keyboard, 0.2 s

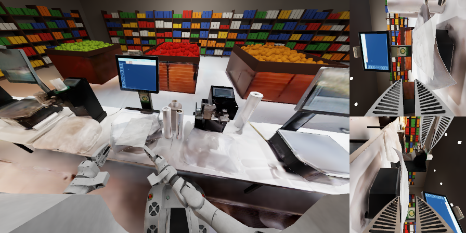R -179 604 366, -71 -2 70, 1 -100 -2, 32. L -380 533 339, 3 12 99, -2 99 -12, 24. Base. Camera 775, 0 66 75, 100 -1 0

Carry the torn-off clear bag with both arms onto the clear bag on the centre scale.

R> d7 r5 s8 z2 L> a1
